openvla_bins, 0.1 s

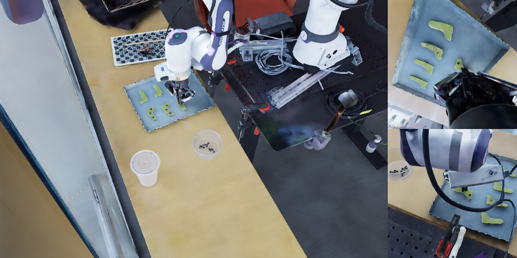R -54 -113 1563, 2 57 82, 85 43 -32, 6. Camera 1241, 0 -58 -82

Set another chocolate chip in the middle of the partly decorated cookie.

128 129 129 128 128 128 0
